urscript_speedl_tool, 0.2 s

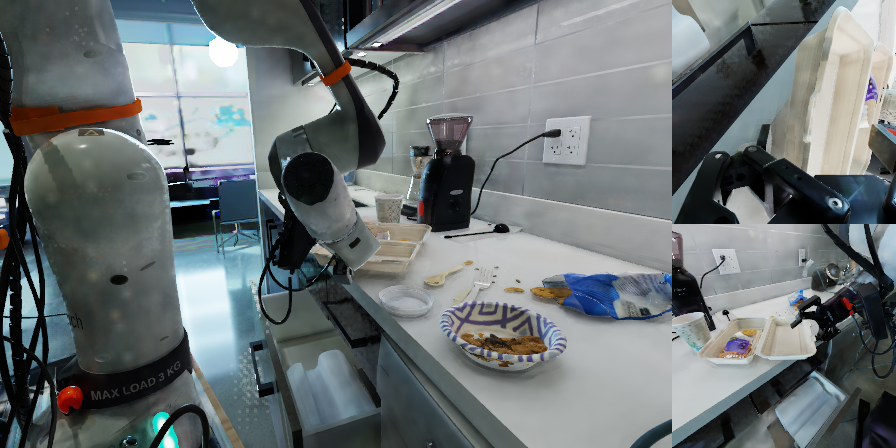R 23 250 731, 18 60 78, 12 -80 59, 82. Camera 290, -1 24 97, 100 4 0

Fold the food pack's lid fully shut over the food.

speedl(in_tool([0.001, -0.005, 0.003, 0.00, 0.00, 0.00]), a=5)
rq_move(0)
